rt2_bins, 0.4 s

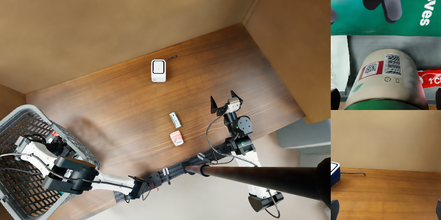R 244 -279 205, 99 -14 2, -14 -98 12, 101. L 303 526 77, 5 -13 -99, 88 47 -2, 90. Camera 52 100 936, 30 -12 -95, -37 -93 0

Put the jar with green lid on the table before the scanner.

0 128 128 128 128 128 128 0 127 128 128 128 128 128 26
